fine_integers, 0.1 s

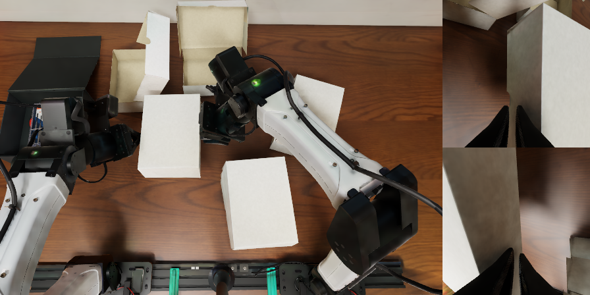R 312 33 157, -5 49 -87, -4 -87 -49, 3. L 301 187 158, 47 -46 -75, 3 -84 53, 5. Camera 66 13 790, 33 -3 -94, 1 -100 3
31160,3252,15728,-26249,391,818,323,30124,18657,15841,25180,2196,6153,504

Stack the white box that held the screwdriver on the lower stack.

32097,1566,22829,-25971,701,64,328,31264,16684,22913,25164,1948,6377,464
